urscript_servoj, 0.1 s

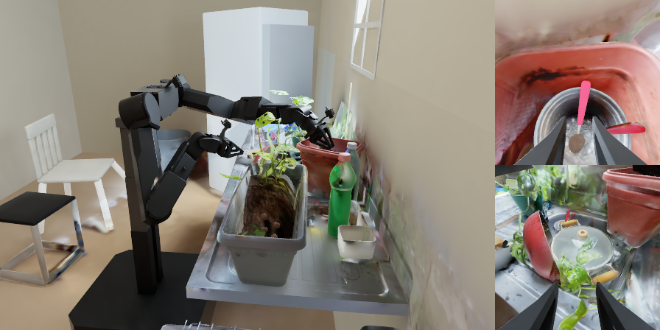R joints -17 28 41 -140 -19 -28 63, 352 -76 152, 80 48 -36, 51 -86 -1, 39. L joints 79 9 -64 39 59 17 -48, 710 -109 195, 69 -33 -64, -44 -90 -1, 27. Camera 545 -1481 608, -10 93 -34, 99 11 0
servoj([-0.2943, 0.4949, 0.7165, -2.4375, -0.3366, -0.4928, 1.0977]) # right
rq_move(154) # right
servoj([1.3820, 0.1531, -1.1206, 0.6778, 1.0252, 0.2903, -0.8386]) # left
rq_move(186) # left

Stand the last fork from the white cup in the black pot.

rq_move(155) # right
servoj([1.4087, 0.0090, -1.1015, 0.9166, 1.0301, 0.3826, -0.9781]) # left
